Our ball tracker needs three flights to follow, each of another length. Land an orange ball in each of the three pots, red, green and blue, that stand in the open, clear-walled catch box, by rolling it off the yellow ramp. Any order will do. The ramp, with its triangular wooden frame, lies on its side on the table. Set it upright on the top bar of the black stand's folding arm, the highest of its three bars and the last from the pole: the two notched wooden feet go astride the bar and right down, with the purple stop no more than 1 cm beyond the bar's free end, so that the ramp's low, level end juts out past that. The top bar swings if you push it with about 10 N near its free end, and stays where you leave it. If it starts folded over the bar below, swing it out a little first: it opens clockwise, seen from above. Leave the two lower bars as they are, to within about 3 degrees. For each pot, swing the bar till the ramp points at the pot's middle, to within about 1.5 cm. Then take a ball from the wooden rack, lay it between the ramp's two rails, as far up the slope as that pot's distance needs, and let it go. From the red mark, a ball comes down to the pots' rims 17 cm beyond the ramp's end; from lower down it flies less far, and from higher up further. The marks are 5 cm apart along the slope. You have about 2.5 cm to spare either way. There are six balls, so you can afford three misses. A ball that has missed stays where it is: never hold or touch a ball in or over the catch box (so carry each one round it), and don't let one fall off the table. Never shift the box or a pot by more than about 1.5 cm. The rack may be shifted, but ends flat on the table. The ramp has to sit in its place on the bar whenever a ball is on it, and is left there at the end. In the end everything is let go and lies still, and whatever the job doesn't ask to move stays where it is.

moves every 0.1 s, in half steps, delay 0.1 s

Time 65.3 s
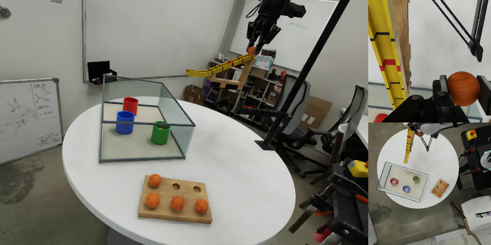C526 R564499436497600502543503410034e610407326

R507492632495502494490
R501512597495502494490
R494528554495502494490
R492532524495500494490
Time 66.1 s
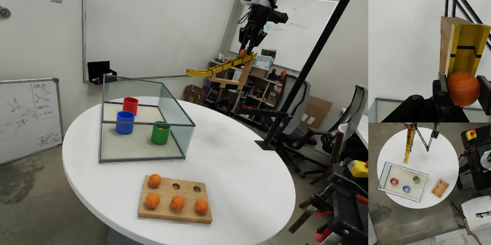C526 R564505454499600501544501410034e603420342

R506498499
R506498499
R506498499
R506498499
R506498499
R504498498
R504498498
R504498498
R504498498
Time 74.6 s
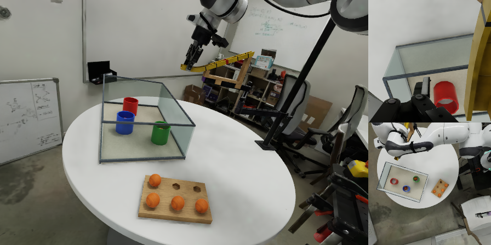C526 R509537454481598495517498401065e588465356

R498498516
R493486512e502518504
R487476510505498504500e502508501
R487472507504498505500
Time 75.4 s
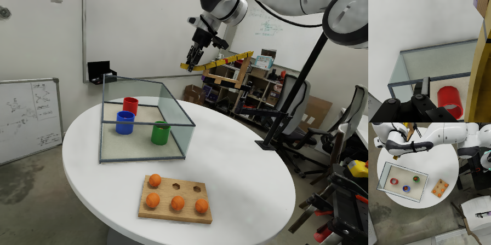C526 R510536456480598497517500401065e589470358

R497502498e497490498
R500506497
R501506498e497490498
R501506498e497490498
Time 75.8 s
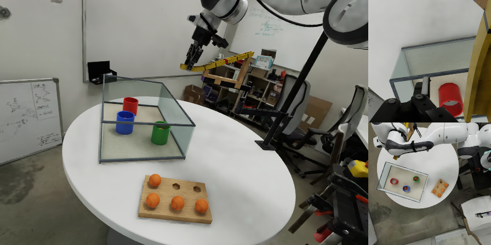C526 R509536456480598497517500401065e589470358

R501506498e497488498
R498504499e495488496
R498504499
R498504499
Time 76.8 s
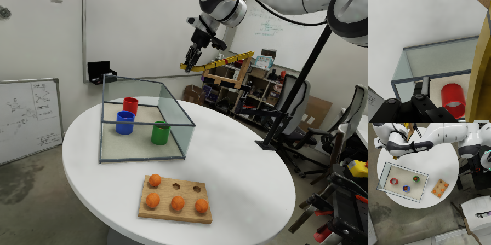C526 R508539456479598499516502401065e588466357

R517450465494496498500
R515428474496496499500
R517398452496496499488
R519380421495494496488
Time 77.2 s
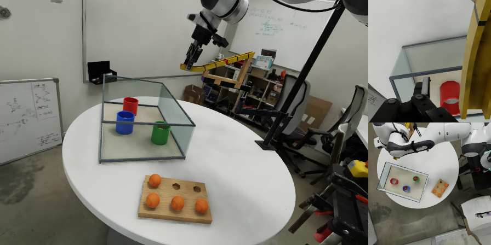C526 R508532455479598500515503401062e589454354

R515402367495494494491
R514432374495496494500
R517464338495496491500
R520496315495498491500
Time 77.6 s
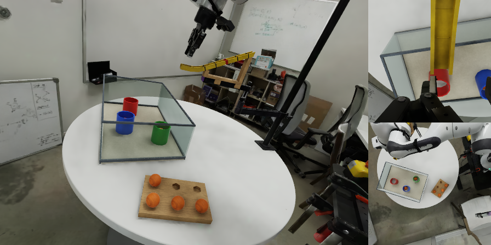C526 R506519442480598499517502402053e589437346

R520514292497500488500
R519524277498500486500
R520528272499498484500
R522536276501498486500
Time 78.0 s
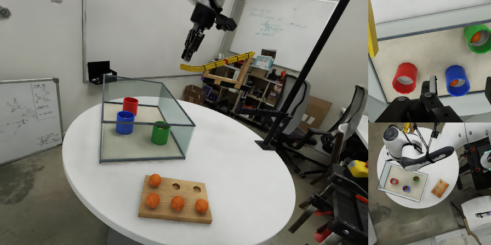C526 R503524415484599497517500402053e590422333

R523542285503498487500
R521552294503498487500
R518558301503498487500
R513568310503498487500
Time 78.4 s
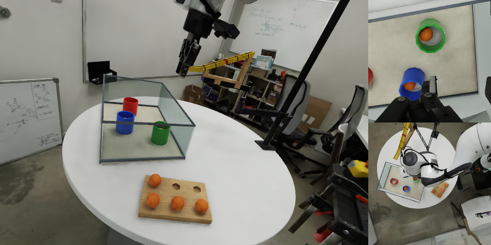C526 R502533385491600498518499402053e591414321

R508576317504498488500
R505590327503498490500
R504600336503498490500e475508470
R504620358502498491500
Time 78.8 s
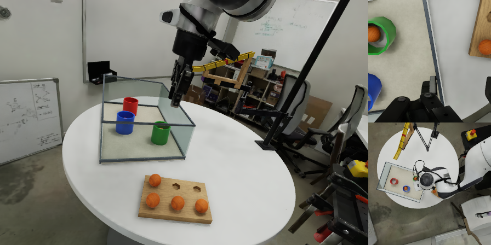C526 R501547359496600499518499402053e587414315

R500640379503498492500
R500658419503498492500
R501668447502498494500
R498640476
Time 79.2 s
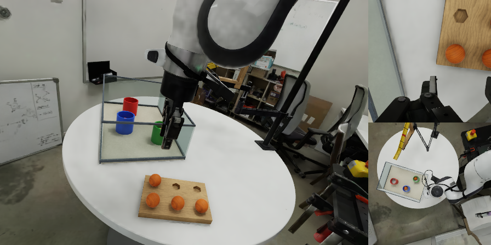C526 R502568343499600499518500402053e579421313

R494610498
R486562505
R482526506
R483502502
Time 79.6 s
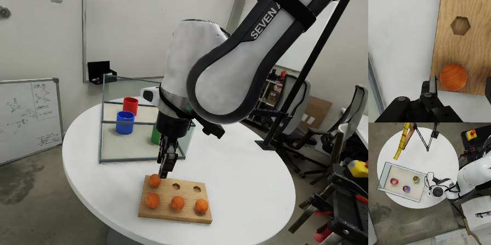C526 R503583343500600500517500401053e572429315

R486494499
R490494497
R494496495
R496498495
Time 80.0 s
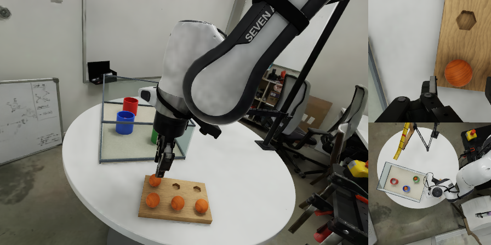C526 R501582343499600500518501402053e571430316

R501500493
R501500493
R502500494
hold
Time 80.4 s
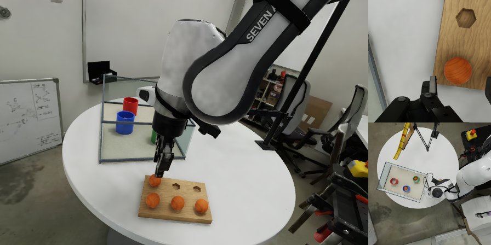C526 R501582343500600500518500402053e571430315

hold
hold
hold
hold
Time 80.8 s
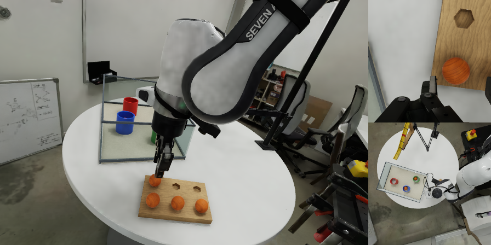C526 R501582342500600500518500402053e571431316

R500516500
R500532500
R500548500
R497560500
R493560502
R489556504
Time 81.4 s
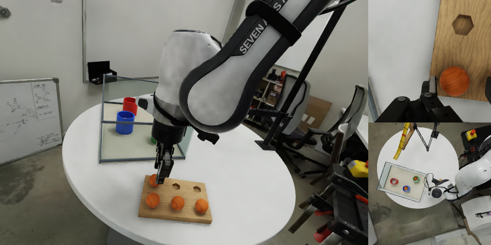C526 R502588342503600499518499402053e569434316

R488538506
R487522507502500507500
R487510507502500507500
R488502506502500507500
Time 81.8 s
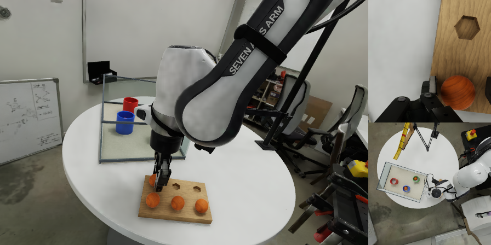C526 R502593342503600499518499402053e567438317

R489502504
R492502504
R495504504502500504460
R499504502502500501460
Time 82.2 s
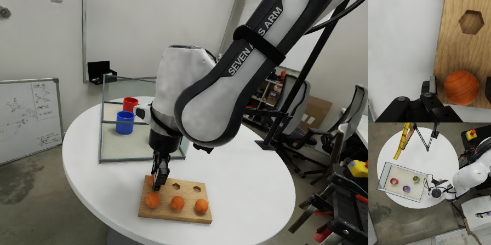C526 R501593342501600500518500402049e567438317

R500502500500500500460
R502500501500500500461
R500500500500500500467
R500500500500500500467
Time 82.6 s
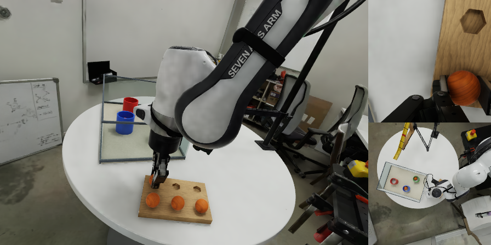C526 R501593342500600500518500402034e567438317

R503476500500500500467
R503452500
R532410505
R565370508
R609342516
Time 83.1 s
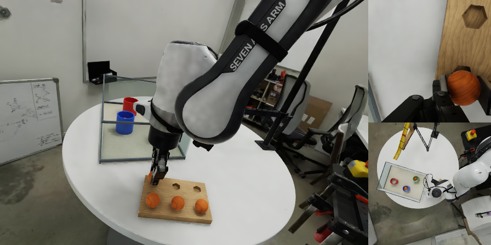C526 R500587344498600501518501402034e571433317

R640328522
R658326532498496493490
R665330539498496493490
R660336551496496495490
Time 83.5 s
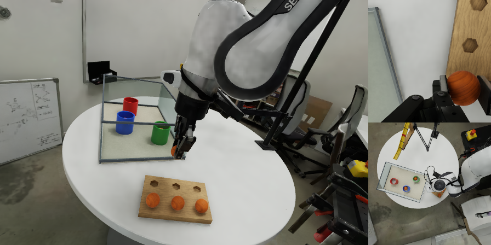C526 R515566352498600502516502401034e586416316

R653342558496496495490
R641350569496496495490
R631356576495496496490
R616364588495494496490
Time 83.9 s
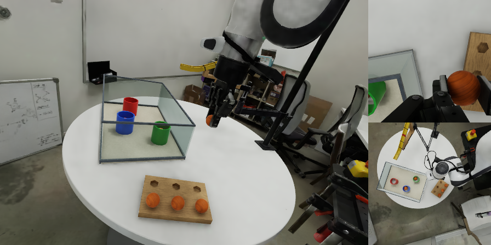C526 R534544366500600502516502401034e604404313

R605372597494494498490
R589382607494494498490
R573388618494496498490
R555396631493496499490
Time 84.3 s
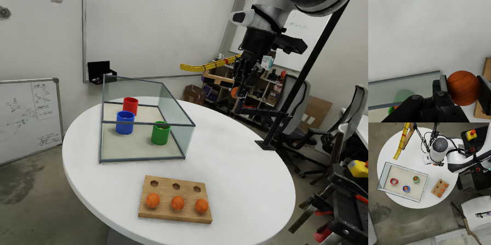C526 R548527385500600503515503401034e616399310

R542404639493494499490
R527414648493494499490
R514426655492494501490
R499440664490494500490
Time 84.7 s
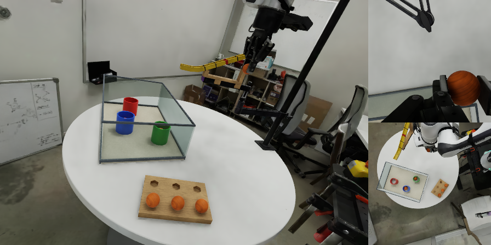C526 R556512409500600504515504401034e616400315

R489450671490494500490
R478462678490494500490
R469468683490494500490
R461482677490494500490
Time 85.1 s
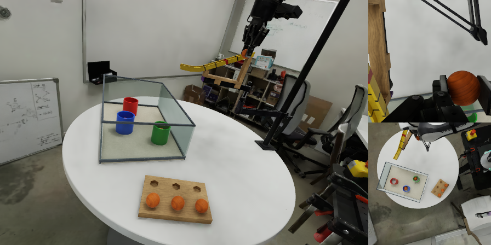C526 R558504435500600504515504401034e610409328

R453494671490494500490
R452512630492492501490
R449516602496492502490
R453512560498490503490
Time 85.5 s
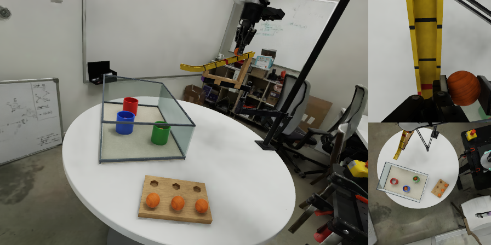C526 R556507456502600502514501401034e603423344

R462516523496492505490e491550538
R472516504494492505490
R482514496494492505490
R490504497496494502490
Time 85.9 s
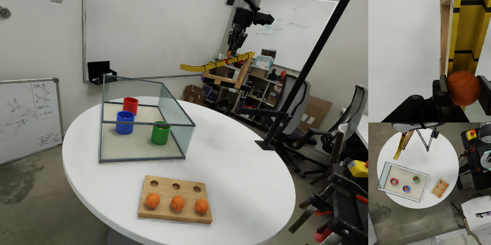C526 R552511459501600501515501401034e601430349

R492502497496494502490
R491502495497494500490
R491502495497494500490
R491502495497494500490
R492502497497494500490
R494502495497494500490
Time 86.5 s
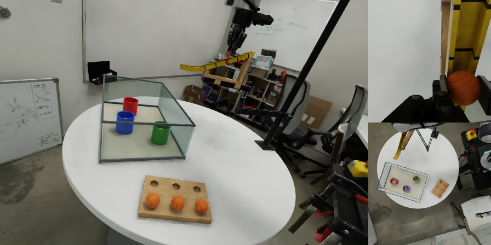C526 R552511459501600501516501401034e601431349

R497500498
R498500496
hold
hold
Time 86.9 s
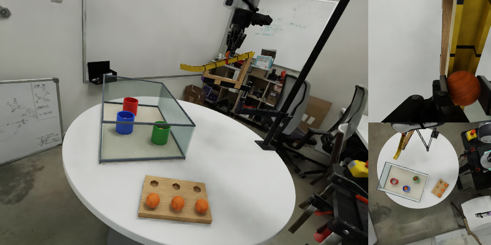C526 R551511459501600501518500402034e600431350

hold
hold
hold
R500498500499502502521
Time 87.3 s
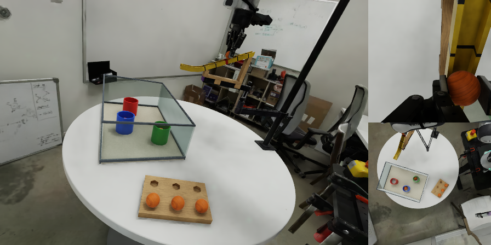C526 R551511459501600500518500402034e600432350

R500498500499502502521
R500498500499502502521
R498498499500500503514
R496496499502500501505
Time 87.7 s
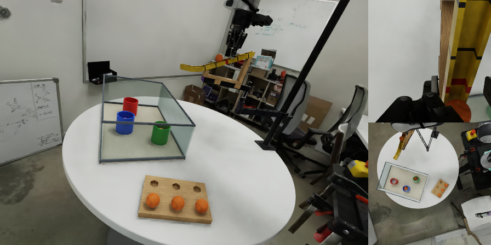C526 R552512459501600500517499402055e601432350

R494496498
R496494499
R498496499
R498496499
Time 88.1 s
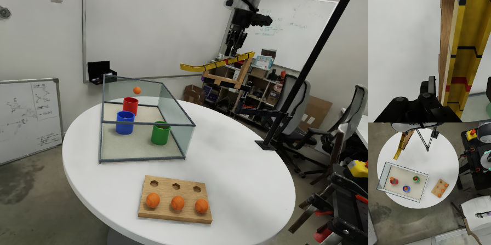C526 R551512459500600500518500402055e601432350

hold
hold
hold
hold
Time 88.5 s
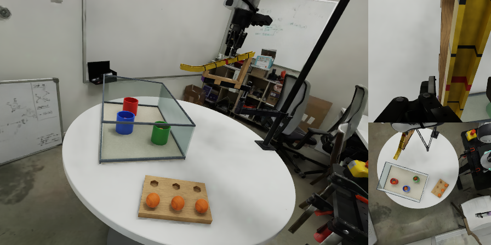C526 R551511459500600500518500402055e601432350

hold
R504478498
R504456498
R504422498
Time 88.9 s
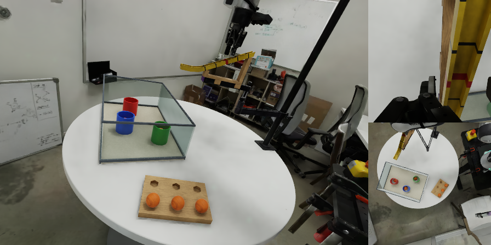C526 R550509459500600501518501402055e601431350

R505394496
R506396495
R508408496
R508446499
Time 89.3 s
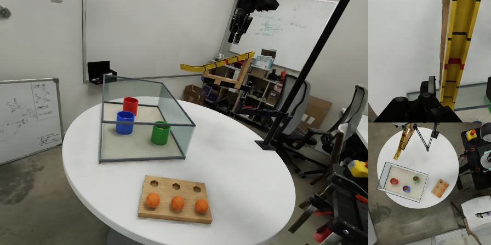C526 R550494459499600502518502402055e602429349

R509478502495502496500
R509500502495502496500
R509508505495502496500
R508510506495502496500
